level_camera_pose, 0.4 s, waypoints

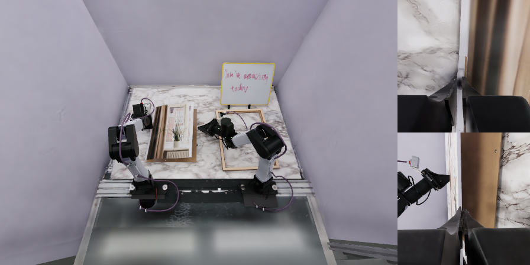R 20 874 533, -74 28 61, 36 93 0, 3. L -310 934 583, 3 79 61, 100 -7 4, 8. Camera 959, 1 87 49, 100 -1 0
R505718383426528561536593500003 L423733396503579561600493504008

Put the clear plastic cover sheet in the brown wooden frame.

R518710385434537565548588498000 L419734396498579561600497507000
